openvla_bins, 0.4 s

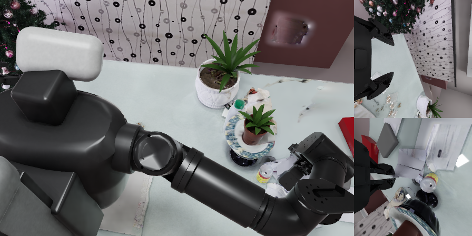R 434 125 1153, 10 3 99, -71 -70 10, 9. L -609 -184 1200, 46 -22 86, 81 49 -31, 92. Camera 1127, 0 -56 -83

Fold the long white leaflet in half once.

127 129 131 127 125 127 20 128 128 128 128 128 128 255
